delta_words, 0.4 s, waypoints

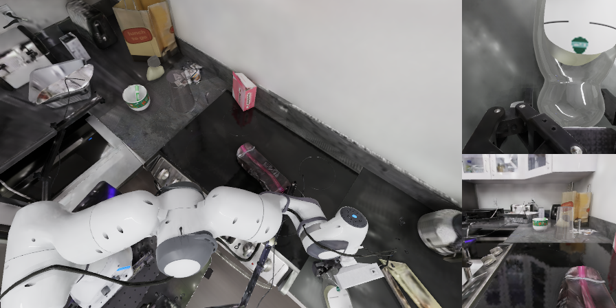R 364 903 -36, 10 90 -43, -97 -1 -23, 76. Camera 914, 0 89 45, 100 0 0

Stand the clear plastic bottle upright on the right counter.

R left 4 up 8 near 12 tipnear 2 cw 2 tipright 1 close 51
